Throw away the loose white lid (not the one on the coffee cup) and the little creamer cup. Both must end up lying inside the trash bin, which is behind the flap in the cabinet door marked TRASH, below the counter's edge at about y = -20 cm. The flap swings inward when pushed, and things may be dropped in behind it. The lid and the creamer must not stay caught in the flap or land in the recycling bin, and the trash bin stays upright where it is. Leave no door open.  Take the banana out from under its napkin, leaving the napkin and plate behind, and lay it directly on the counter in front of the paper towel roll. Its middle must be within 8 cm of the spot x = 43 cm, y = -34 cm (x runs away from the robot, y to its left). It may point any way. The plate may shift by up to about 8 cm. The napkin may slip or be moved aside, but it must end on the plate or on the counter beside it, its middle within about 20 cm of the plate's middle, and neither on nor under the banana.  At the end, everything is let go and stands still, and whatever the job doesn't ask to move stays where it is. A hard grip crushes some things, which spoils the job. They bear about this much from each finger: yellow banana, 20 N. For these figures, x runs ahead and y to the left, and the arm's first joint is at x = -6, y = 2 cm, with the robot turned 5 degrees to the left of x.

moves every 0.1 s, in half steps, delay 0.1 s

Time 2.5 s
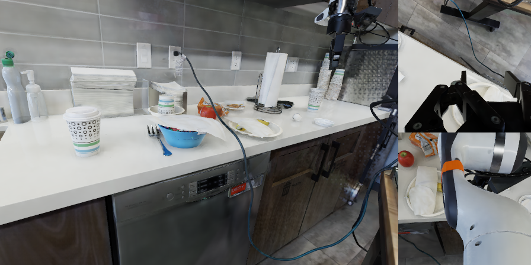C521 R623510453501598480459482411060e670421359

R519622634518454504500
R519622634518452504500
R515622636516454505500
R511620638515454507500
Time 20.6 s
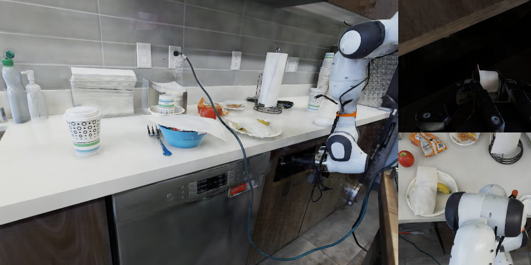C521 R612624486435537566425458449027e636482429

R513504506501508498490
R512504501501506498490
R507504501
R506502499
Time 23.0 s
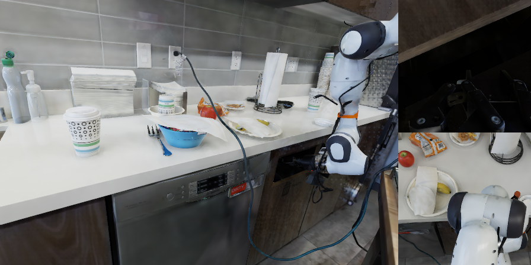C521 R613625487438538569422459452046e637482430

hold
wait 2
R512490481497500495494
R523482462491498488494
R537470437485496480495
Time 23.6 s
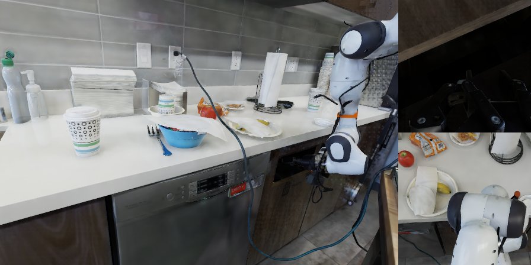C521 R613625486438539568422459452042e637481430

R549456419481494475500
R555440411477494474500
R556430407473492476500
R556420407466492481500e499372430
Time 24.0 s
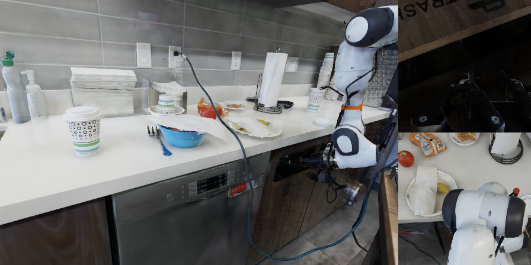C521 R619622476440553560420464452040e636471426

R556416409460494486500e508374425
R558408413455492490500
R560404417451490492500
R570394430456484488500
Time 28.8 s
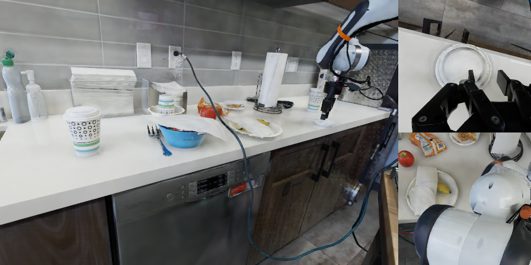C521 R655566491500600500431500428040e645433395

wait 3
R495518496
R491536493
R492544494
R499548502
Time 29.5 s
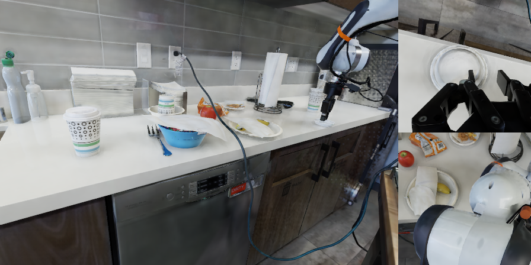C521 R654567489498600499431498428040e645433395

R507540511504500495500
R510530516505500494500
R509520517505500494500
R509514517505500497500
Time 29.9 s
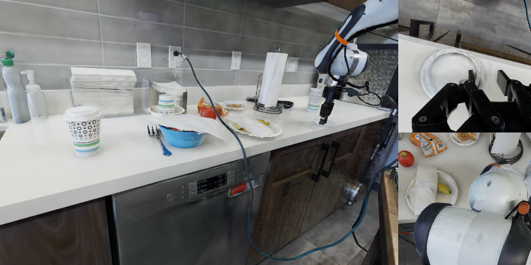C521 R653571488498600498431497427040e644434396

R508512519505500497500
R508512519505500497500
R506512515504500495500
R504510511
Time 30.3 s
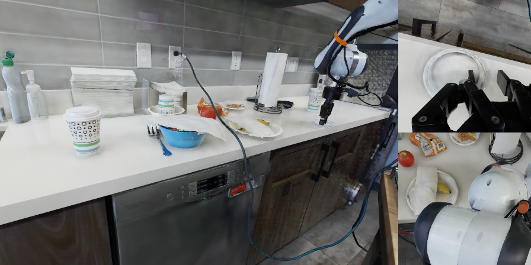C521 R654572489499600500431499427040e643435397

R501506508
R501500506
R499498504
R499496502
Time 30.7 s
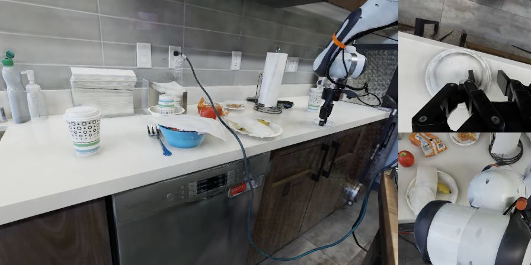C521 R654573490500600500431500427040e643435398

hold
hold
hold
hold
R500498497500502500460
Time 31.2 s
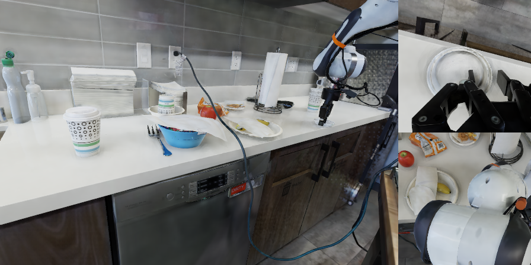C521 R654573490500600500431500427040e643435398

R500498497500502500460
R500498497500502500463
R500498497500502500473
R500498497500502500483
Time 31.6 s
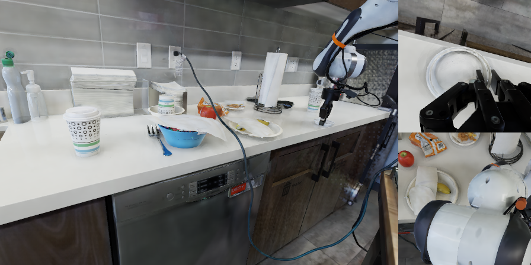C521 R654573490500600501431500427012e642435398

R500498497500502500492
R501472496500500500493
R501448493500500500493
R504420482
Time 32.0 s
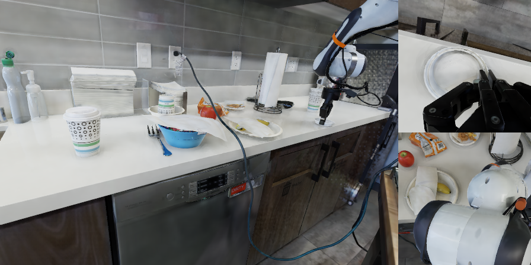C521 R654572491500600501431501428006e643435397

R509400469497498500495
R510408462
R508424458
R506454464
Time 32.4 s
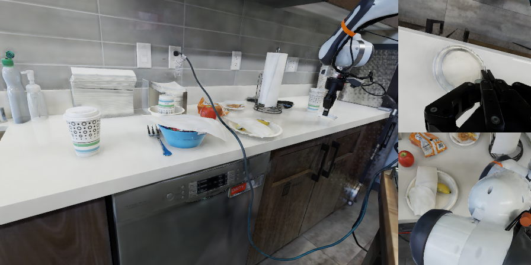C521 R655560491500600502430502428002e647430391

R504476470
R503490477
R504496482495498496498
R504496485495498496498
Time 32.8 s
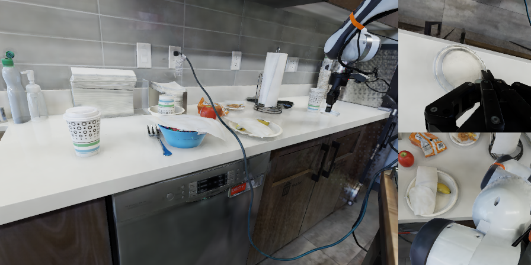C521 R655556488498600502430501429002e650428386

R506496487495498496498
R505494491
R503494492
R501494496
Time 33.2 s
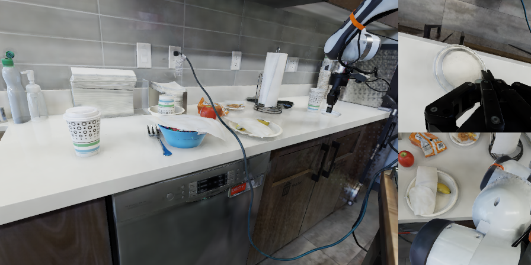C521 R656556487500600500431500428002e651427386

hold
hold
hold
hold
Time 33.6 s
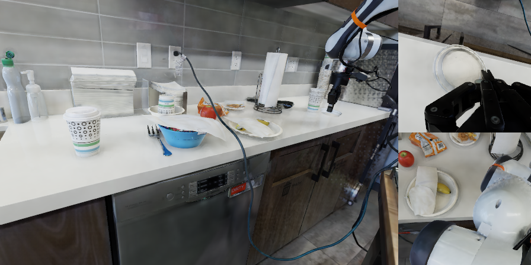C521 R656555486500600500431500428002e651427385

hold
R505506484498504509498
R510510465496510518498
R517518430492520537498
R524522402488526551498
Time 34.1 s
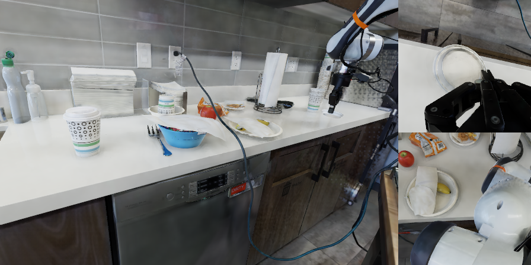C521 R657556483497600498428497430002e653427385

R530526384489530563498
R530526378490534568498
R499550392498534564498
R468574411507536559498
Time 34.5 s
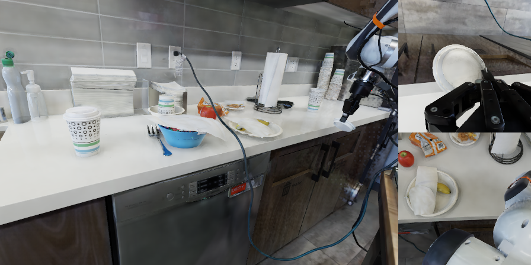C521 R662562466468595492422470445002e659425382

R434600445516532541498
R418622471520528526498
R421638491524524511498
R427650499523522503498
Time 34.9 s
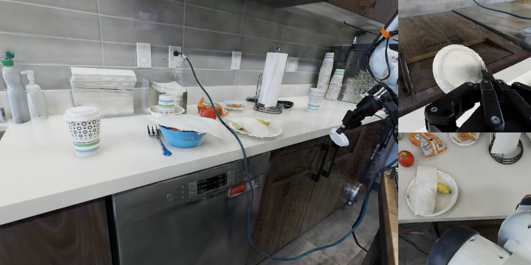C521 R650572456443582506425451456002e658426385

R438654502523522500498
R445654505524522499498
R450648522530522498498
R450640537537520501498
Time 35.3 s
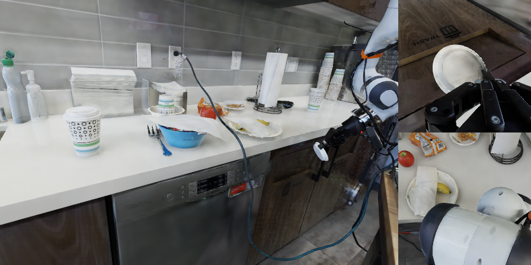C521 R633593454440577524422452460002e644437399

R460624560544518502498
R470616573548516500498
R480606581547514499498
R477592594548514500498
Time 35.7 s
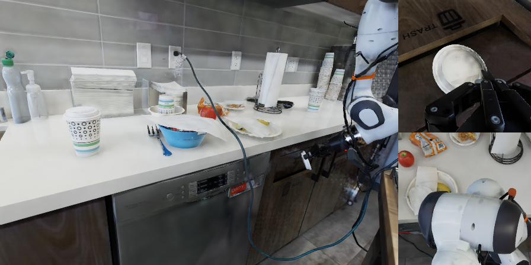C521 R625605459440569542421456458002e635448410

R475582600545512505498
R472574600542512508498
R472566603537510511498
R471558605534512514498
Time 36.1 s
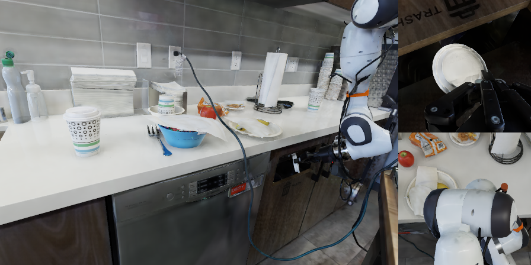C521 R620615468440557556420460454002e630462418

R472552603529512515498
R476550598526512515498
R483546583523510513498
R490542571520510510498
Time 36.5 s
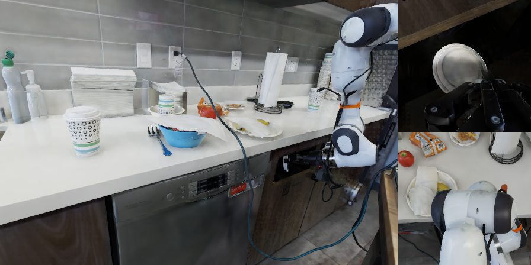C521 R614620479436545563423458452002e630474424

R500534551515510507498
R507526536510510503498e530540524
R511520524510510500498e528526519
R512516520508510499498
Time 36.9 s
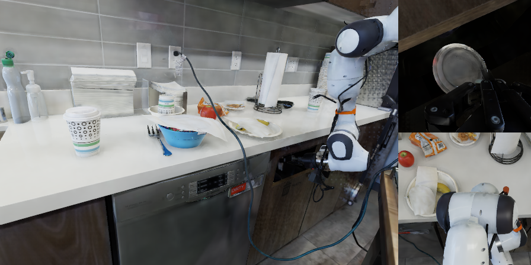C521 R611623484435539565425456451002e631481427

R515514517508508496498
R514514514508508496498
R513512513507508498498
R511510509504506498498
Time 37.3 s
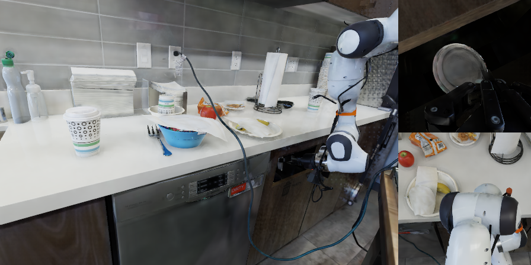C521 R612624486437538568423458452002e633482428

R508506503
hold
hold
R496498499
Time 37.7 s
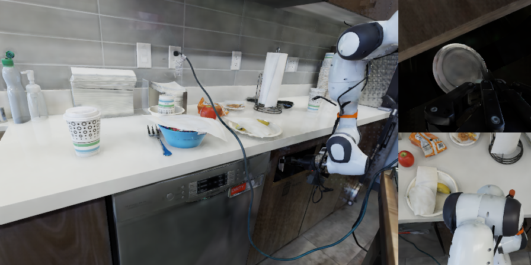C521 R614625487438537569422459452002e634483429

R497498498
R497498498
R497498498
R497498498
R497498498
hold
hold
R497498498
R497498498
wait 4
R501498498500500500540
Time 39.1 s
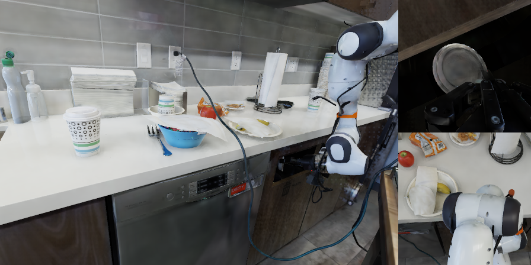C521 R613625487438537569423459452002e634483429

R503500500500500500540
R503500500500500500540
R506502499498500499532
R504502501498500499522
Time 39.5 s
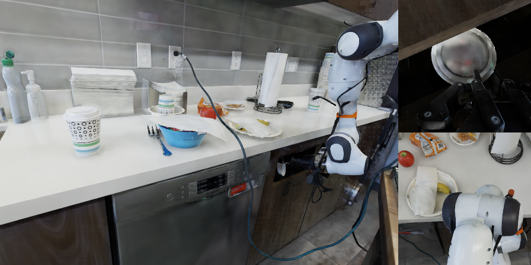C521 R613625487437537569423459452028e634483429

R503502500498500499513e516498505
Re516498505
hold
hold
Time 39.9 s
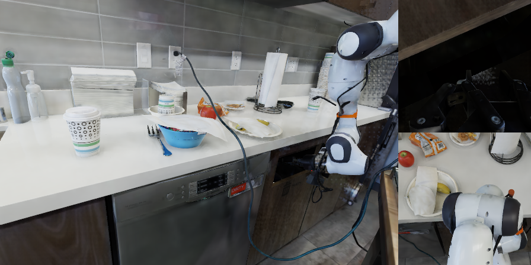C521 R613625487438537569423459452046e634483429

hold
hold
hold
R510490480495498493510
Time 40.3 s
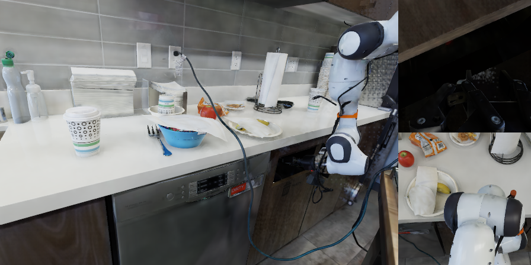C521 R613625486438538569422459453046e636482429

R521482460491496488510
R534468435485494480508
R544454415479492475500
R550440407474490475500
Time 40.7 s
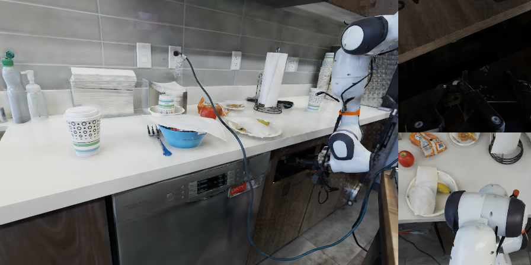C521 R616625481439545565421461453056e637477428

R553428404470490476500
R550418407462490483500
R549414409453492488500
R548404413449488490500e511374409
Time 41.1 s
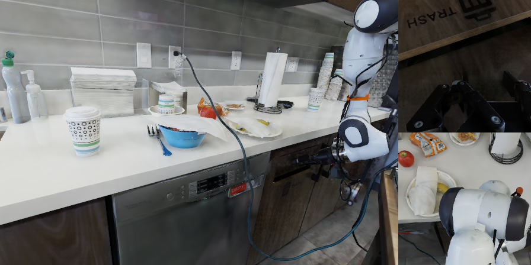C521 R624617468442562553419464453056e638461421

R548398413448484492500e520378404
R536382422456474491500
R523372432462464490500
R509362446473454492500
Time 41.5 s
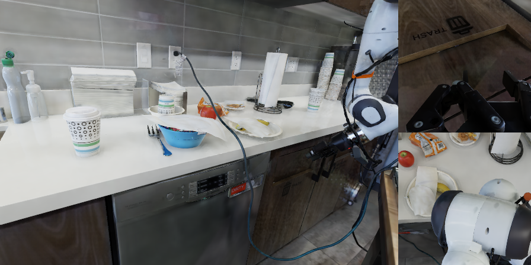C521 R631602458440575528424457451056e644444409

R499358456481448492500
R494356459486444492500
R489356459486442492500
R470366464490442487500
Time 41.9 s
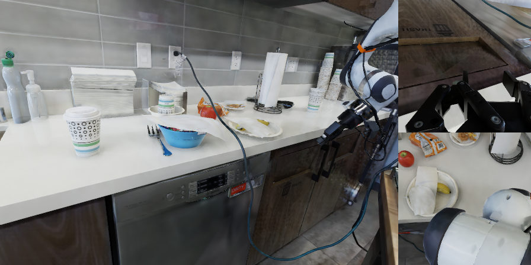C521 R633581453439579502441457432056e652430392

R449376465493440487500
R415408476500442480500
R389434486507444475500
R368462496514446470500
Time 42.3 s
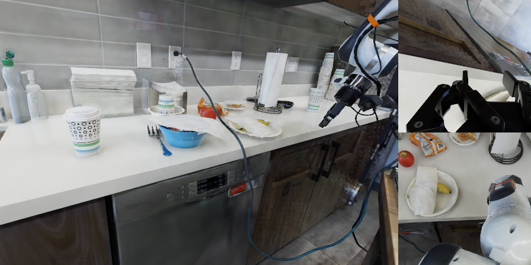C521 R625560452451586485466465412056e659423376

R362480504517446465500
R365490510521448463500
R369494514521450463500
R372496517521452463500
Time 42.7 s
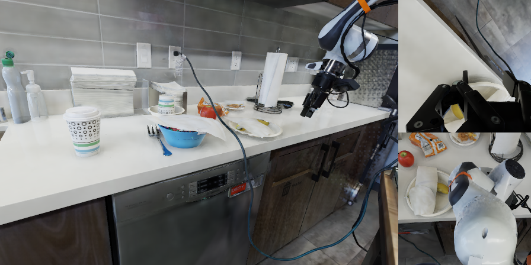C521 R607554453468594486489481402056e657422372

R376500519521454463500
R372510524521456463500
R368520528521456463500
R374542533516468470500
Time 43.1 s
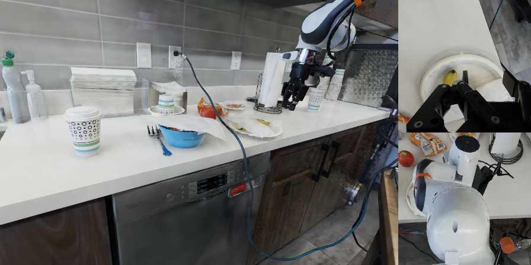C521 R589548456487599495515497401056e650423372

R385562536510478475500
R414574534502492481500
R440576531498500486500
R465564521497504490500
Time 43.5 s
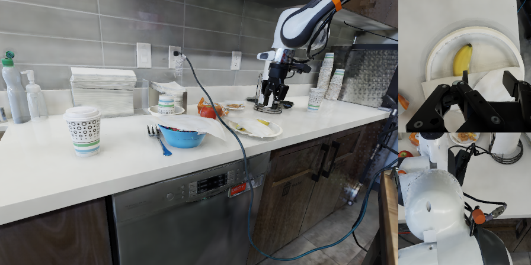C521 R573551460496600502530503405056e641426377

R480550510496506492500
R487538500495506493500
R489532494495506493500
R492532491495508493500
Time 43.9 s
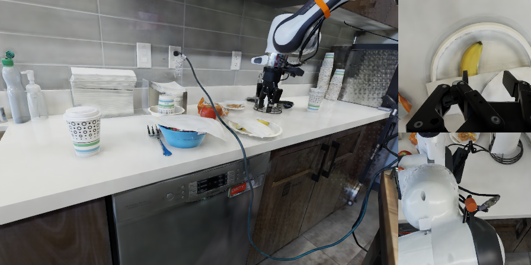C521 R570554463497600502531503405056e636429381

R493534489495508493500
R495532491495506493500
R495522493497504495500
R498510499
